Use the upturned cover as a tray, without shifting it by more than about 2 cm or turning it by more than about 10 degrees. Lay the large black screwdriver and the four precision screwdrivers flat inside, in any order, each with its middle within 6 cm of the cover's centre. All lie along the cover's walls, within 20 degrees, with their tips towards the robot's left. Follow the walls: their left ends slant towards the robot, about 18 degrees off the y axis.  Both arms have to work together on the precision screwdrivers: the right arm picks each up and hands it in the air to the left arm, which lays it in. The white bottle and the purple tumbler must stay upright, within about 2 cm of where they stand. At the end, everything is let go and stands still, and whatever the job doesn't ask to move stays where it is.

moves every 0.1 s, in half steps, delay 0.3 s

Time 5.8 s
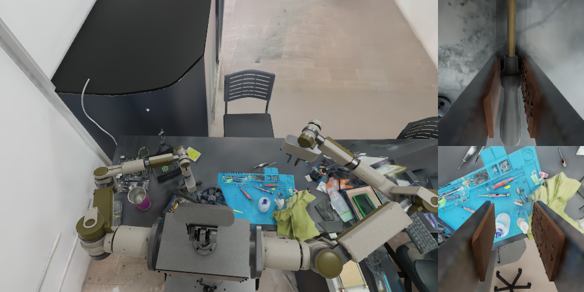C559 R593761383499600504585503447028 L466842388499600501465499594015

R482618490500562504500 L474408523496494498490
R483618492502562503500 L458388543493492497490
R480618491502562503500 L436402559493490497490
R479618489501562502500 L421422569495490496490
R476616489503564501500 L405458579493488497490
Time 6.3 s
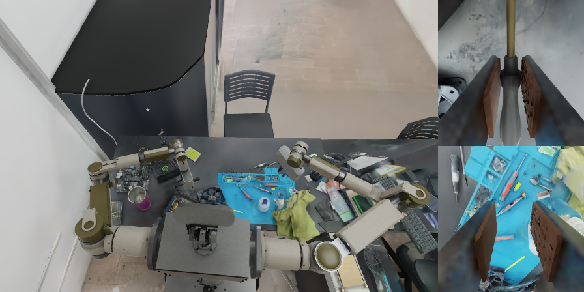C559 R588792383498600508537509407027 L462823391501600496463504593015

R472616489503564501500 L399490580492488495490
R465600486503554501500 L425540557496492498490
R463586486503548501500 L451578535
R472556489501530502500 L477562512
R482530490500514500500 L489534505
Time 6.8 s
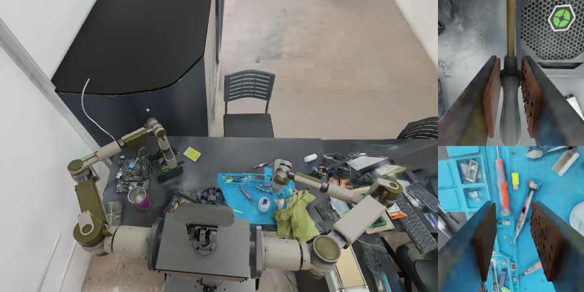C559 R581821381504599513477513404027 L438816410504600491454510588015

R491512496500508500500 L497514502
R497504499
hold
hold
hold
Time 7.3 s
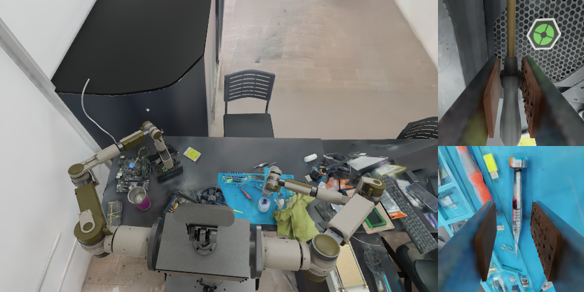C559 R577830380505599513461514409027 L435826412504599491454510588015

R466510514 L506526494498500501490
R431522529 L510552489498500504490
R434538523 L507554489
R451550517 L505546492
R474540507 L501534497
R492526498 L501522497
R499514498 L501510497
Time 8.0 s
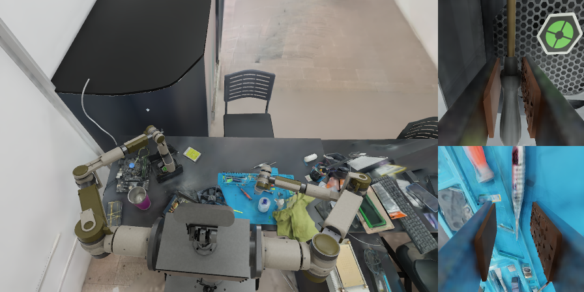C559 R565837385505599513461514409027 L436836410503599490455510588015

R499504498
hold
hold
R500500500500500500473 L500500500500500500514
R500500500500500500473
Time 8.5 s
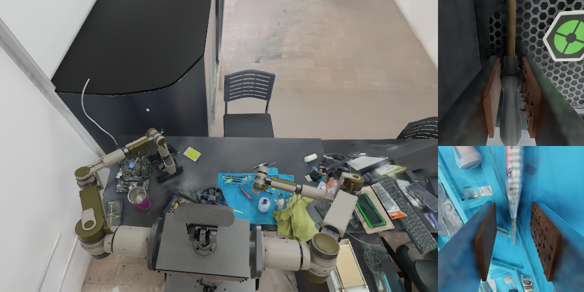C559 R564840385505599513461514409027 L437839410503599490454510588015

R500500500500500500494 L500500500500500500496
R500500500500500500494 L500500500500500500489
R500500500500500500494 L500466500
L499432503
R497470502497502502494 L499398510
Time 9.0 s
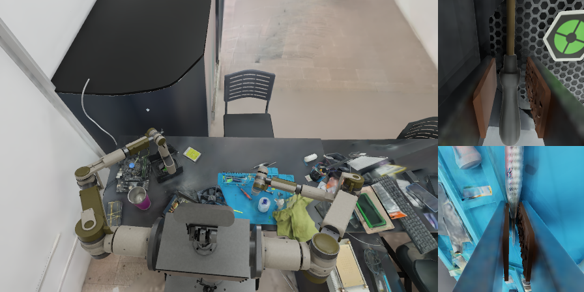C559 R564840385505599513461514409007 L437839410503599490454510588020

R492440503494506502494 L500376512502502499500
R460422518477524512494 L535388506513532501500
R427414530461540525494 L566408496524562504500
R404422539460546530494 L590432486530578502500
R394436546459546533494 L600452482532584501500
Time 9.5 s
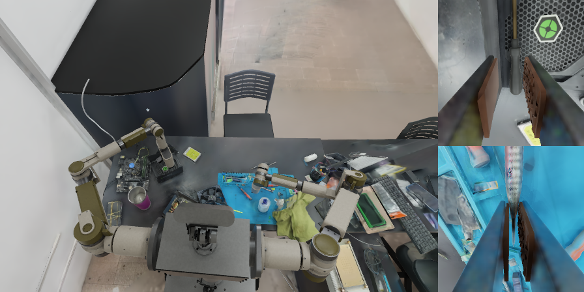C559 R560831385501600501453502412007 L439813411501600493463507593019

R391442545462546538494 L605458476531586497500
R390444546465548541494 L607458475531588492500
R395446543464544548494 L603458475528586485500
R392446542465540557494 L603458475525586480500
R395446543470538561494 L602460474521586477500
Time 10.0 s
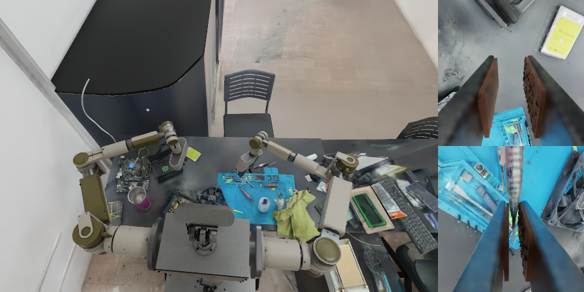C559 R533813397462588473428453448007 L466799406509598520542478588019

R396446542472538565494 L602460474516584473500
R419458532479532553494 L580468480509566477500
R438470525488524541494 L560476486508552483500
R469486510495512522494 L531488492504526491500
R494500502498502504494 L505498497
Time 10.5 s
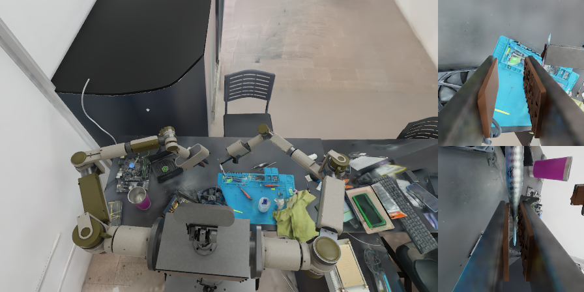C559 R505799409413544478458410489007 L494788399546587515583451528019

hold
hold
hold
hold
L513522501500496500513
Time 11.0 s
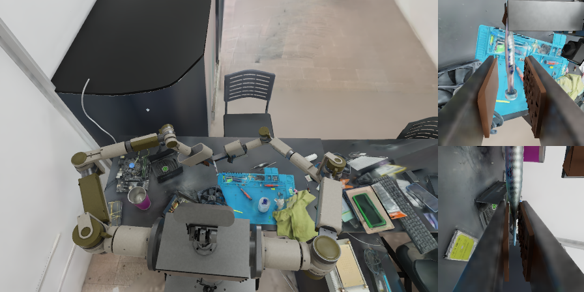C559 R500797410408535481466406493007 L497786398552585511583447517019

L525544503500494500513
L527544502
L523538502500498500500
L517530501
L513524499
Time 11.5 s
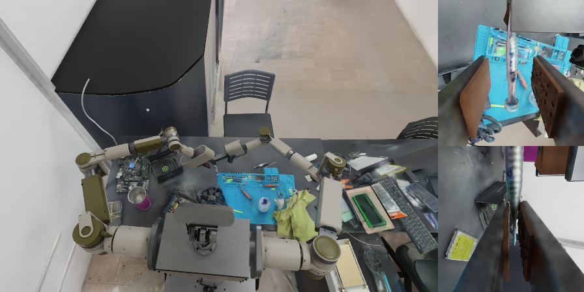C559 R500797410408535481466406493007 L501793399551585512583447520032

L507512500
hold
hold
hold
L503500501500500500468
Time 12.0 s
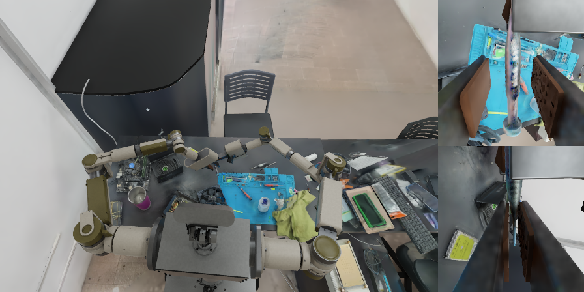C559 R500797410408535481466406493007 L504798399551585513582447520032

L503500501500500500468
L500498500500500500487
L500500500500500500488
L500500500500500500488
hold
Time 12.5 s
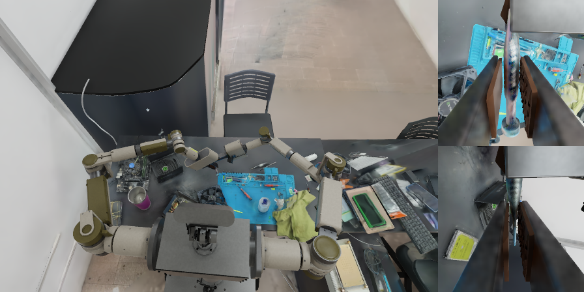C559 R500797410408535481466406493007 L504798399551585513582447520013

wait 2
R502500499500500500526
R502500499500500500526
R519492504500500500511
R539486509
R564494497504498488500 L470506498499496503490
R583504485507492474500 L437512495499492503490
R577524465512486455500 L410520512495456510490
R565542449518482442500 L395526528488422522490
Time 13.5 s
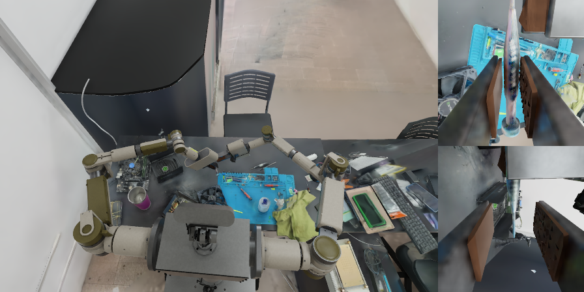C559 R508795410410538480463408492032 L503798398551585513583448521013

R560546441522480441500 L400522532485418521490
R560546441523480443500 L407520533483418518490
R559548439523478450500 L407522533479416516490
R557548440519478459500 L410522533477416512490
R559550439519478462500 L409524532474416507490
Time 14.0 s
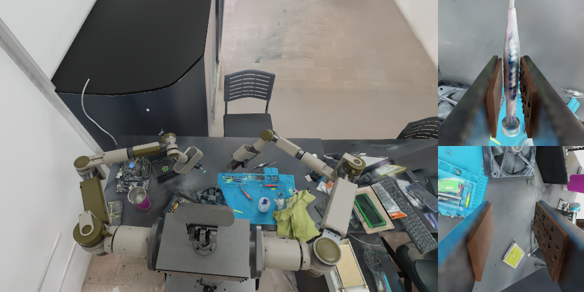C559 R527806396445580478425440471032 L475805405522594526557466575013

R554552440521478466500 L409522532474416504490
R551556442522478467500 L409530532474414500490
R552558444522478467500 L413538531472414494490
R539550454519484474500 L423558525482446495490
R527542464514488481500 L435574520493476497490
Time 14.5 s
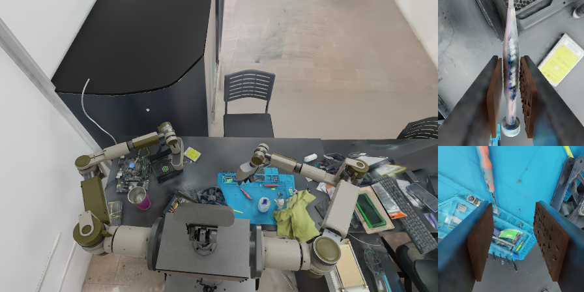C559 R543820381482598489419479446032 L451811413500600510482491598013

R517526478509492487500 L459556510496488500490
R508516486503496493500 L482532502
R503508493 L494514502
R501502497
hold
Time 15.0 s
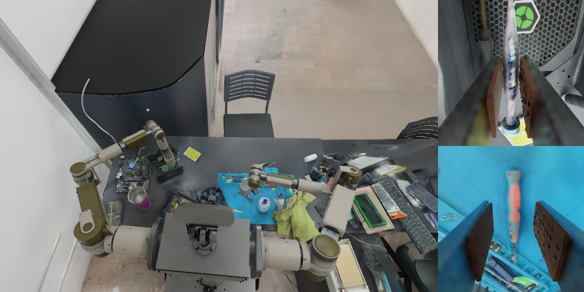C559 R550830373500600499423499437032 L436825418501600500454500589013

hold
R499524498500498500500 L500528500
R496548498500496500500 L503556501499498503490
R498546497 L503556498
R498536497 L503546498
R499526498 L501534497
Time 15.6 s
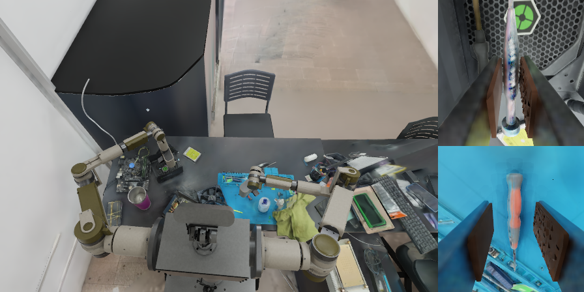C559 R550835373500600500424500435032 L436831418500600500454500589013

R501520497 L500524496
R502510499 L501510497
hold
hold
hold
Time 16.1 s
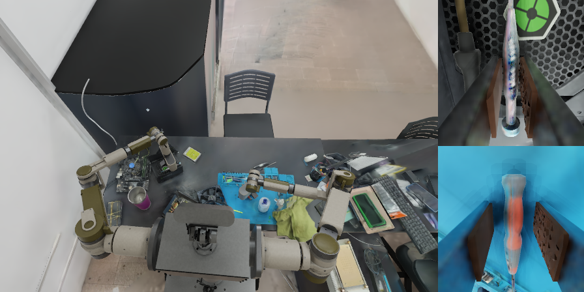C559 R550841372500600499424500435032 L437839418500600500454500589013

R500500500500500500468 L498500501500500500514
R500500500500500500468 L499500503
R500500500500500500485 L499500503500500500495
R500500500500500500485 L498500501500500500489
R500500500500500500485 L498466501
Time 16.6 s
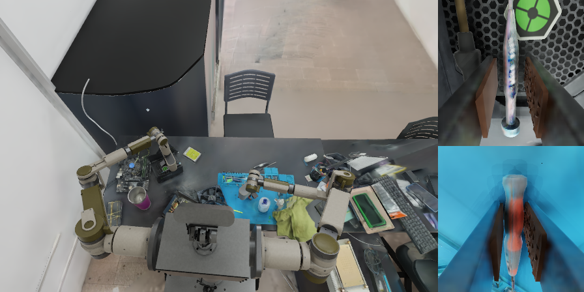C559 R550841372500600499424500435016 L437839418500600500454500589027

L500434500
R498476501 L502398503
R497452502499502503490 L504374502
R475430513487510517490 L533388500511530502500
R455414526476516529490 L563406495519560504500
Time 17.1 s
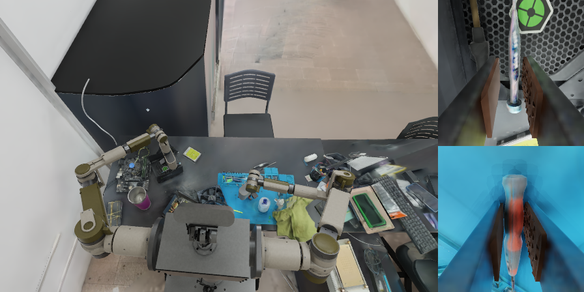C559 R550839373500600500424500435016 L438827417500600499455500589017

R438420541476518537490 L586432491523576502500
R425432550473522540490 L598450490526586500500
R422438549472522541490 L600458486527588497500
R419440548476522544490 L599458487527588495500
R419440548475526551490 L600458486526588488500
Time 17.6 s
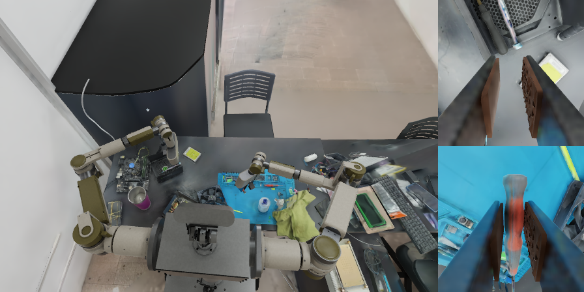C559 R536821379471594481421465450016 L454804416502599516508484598017

R420442546474526557490 L597460486521586484500
R422444545475526558490 L595460485516584480500
R422444545477528562490 L596460487514584477500
R440458536483522548490 L576468490510568482500
R457470525487516536490 L560476490507552484500
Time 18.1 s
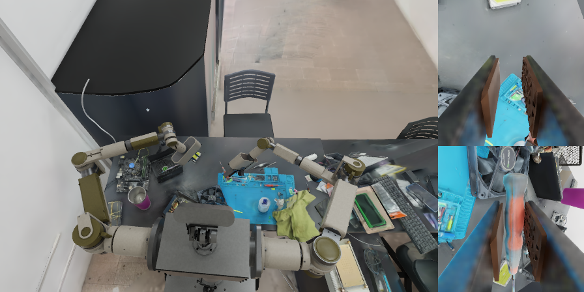C559 R513804392425560474443420479016 L483793411535591523575458552017

R477486512495508518490 L531488497504526491500
R496500500 L506498501
hold
hold
hold
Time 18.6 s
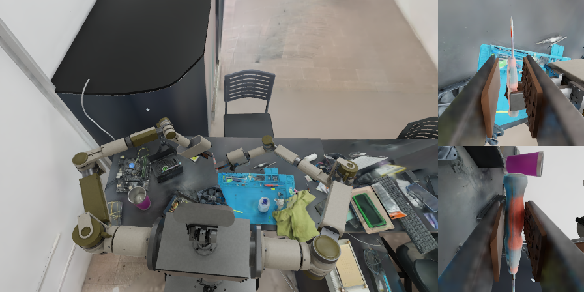C559 R503796397408534480466406494016 L495787410552585511583447517017

L514520500498496501515
L527542502498492501515
L526542500497494499500
L523534499
L518528503
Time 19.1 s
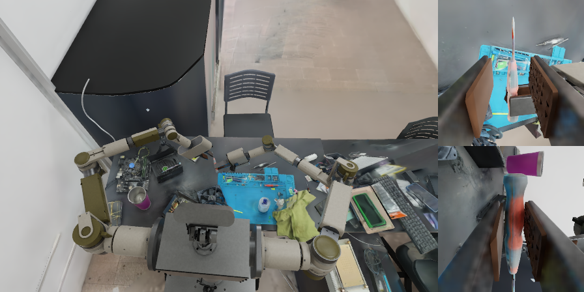C559 R503797397408534480466406494016 L498791410551585512583447520032

L513522501
L506512501
hold
hold
hold
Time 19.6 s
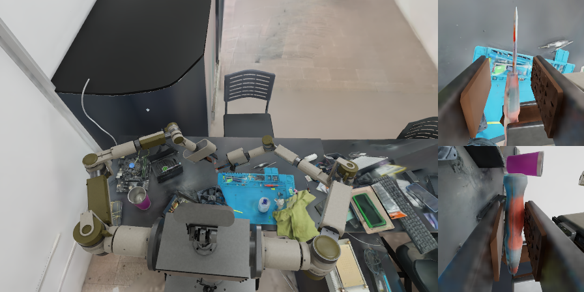C559 R503797397408534480466406494016 L502798411552585512582447522032

L503498501500500500468
L504498502500500500468
L503500501500500500490
L500500500500500500490
L500500500500500500490
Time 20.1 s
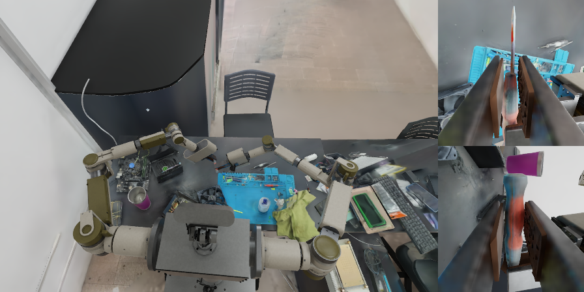C559 R503797397408534480466406494016 L502798411552585512582447522010

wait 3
R500500500500500500514
R501500502500500500509
R528492506
R551482510
R584492518499516479500 L469506496501496502490
R608506522498530459500 L438512492499492503490
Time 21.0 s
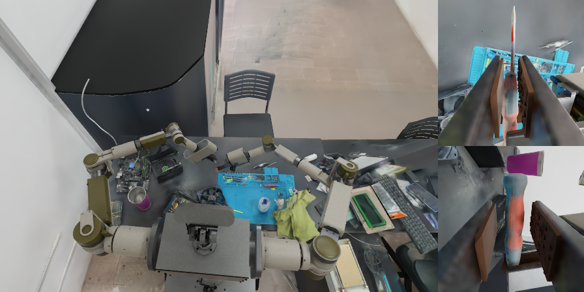C559 R505796397408534480466406493025 L503798411552585512582447521010

R613518514489538448500 L409520503493458511490
R606530511480546442500 L392524516490424518490
R604532503475550445500 L397522517488418519490
R600530494472554452500 L403522519485418517490
R600532482479562459500 L406522519481416514490
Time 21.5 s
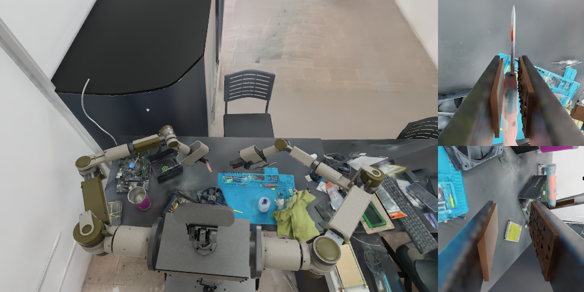C559 R531800401425566499435427519025 L485802411539589522574455550010

R601532472488570463500 L406522519479416511490
R600538463485570465500 L406522519478416507490
R596540461481570467500 L405524518477416505490
R586552464477570467500 L406532517474416500490
R579566471474570469500 L411540516475414494490
